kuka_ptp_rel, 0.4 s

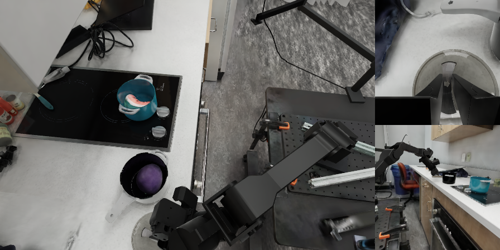R joints 57 138 131 -40 22 45, 396 483 54, 67 32 -67, 16 -94 -29, 9. Camera 310 500 623, 20 -47 -86, -92 -39 0

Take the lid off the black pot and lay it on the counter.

PTP_REL {A1 0.02, A2 -0.17, A3 -4.64, A4 4.30, A5 -0.12, A6 0.15}
GRIP(0.0)
